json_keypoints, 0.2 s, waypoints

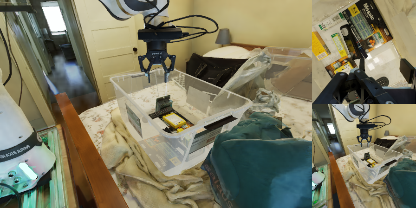R 501 -60 314, -11 -15 -98, -86 51 2, 59. Camera 195 -553 544, 44 74 -50, 85 -53 -4
{"arm": {"points": [513.8, -42.2, 431.9, 535.0, -80.1, 313.3, 467.0, -40.2, 314.6]}}

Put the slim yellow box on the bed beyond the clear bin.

{"arm": {"points": [555.5, -42.6, 381.5, 579.3, -79.5, 263.9, 511.7, -49.4, 264.0]}}
